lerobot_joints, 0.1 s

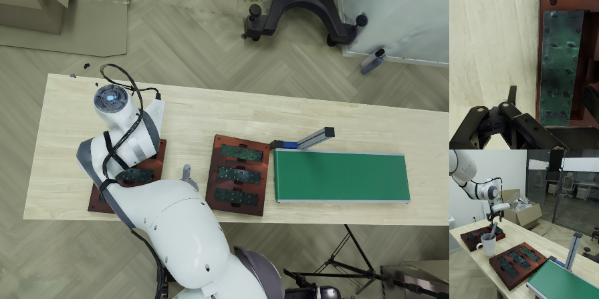R joints 22 62 6 -66 -7 130 -53, 691 342 93, 4 2 -100, -99 13 -3, 75. Camera 454 204 1004, 20 -18 -96, -3 -98 18
{"j1.pos": 22.4, "j2.pos": 61.7, "j3.pos": 5.8, "j4.pos": -66.0, "j5.pos": -7.2, "j6.pos": 130.3, "j7.pos": -52.9, "grip.pos": 85}

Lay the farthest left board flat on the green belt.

{"j1.pos": 22.4, "j2.pos": 63.0, "j3.pos": 5.8, "j4.pos": -66.3, "j5.pos": -7.2, "j6.pos": 130.5, "j7.pos": -52.9, "grip.pos": 86}
